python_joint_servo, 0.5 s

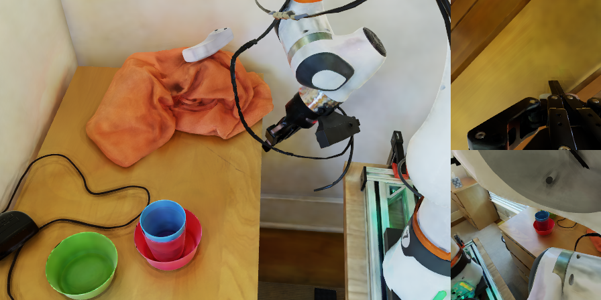R joints -56 29 2 -140 104 152 -117, 287 -331 -43, 51 5 -86, 54 76 36, 0. Camera 267 442 774, 10 -67 -74, -99 -15 0
arm.servo_j([-0.983, 0.515, 0.028, -2.447, 1.810, 2.656, -2.041])
arm.gripper.move(0.000)

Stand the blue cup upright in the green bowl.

arm.servo_j([-0.906, 0.134, -0.017, -2.678, 1.176, 2.807, -1.350])
arm.gripper.move(0.044)
